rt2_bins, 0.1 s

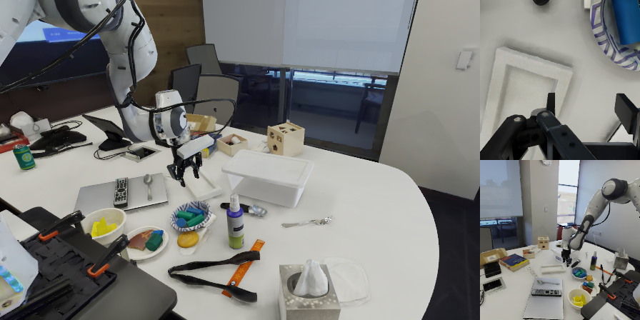R 593 19 105, 7 -10 -99, -98 20 -8, 62. Camera -55 -620 655, 75 47 -47, 52 -85 -3

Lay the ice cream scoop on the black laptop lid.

0 132 108 128 130 126 142 76
